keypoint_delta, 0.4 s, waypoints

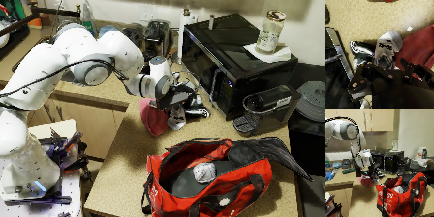R 60 1008 924, 24 97 6, -94 25 -25, 89. Camera 1059, 0 73 68, 100 0 0

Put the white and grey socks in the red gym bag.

R508517508503496500503500504
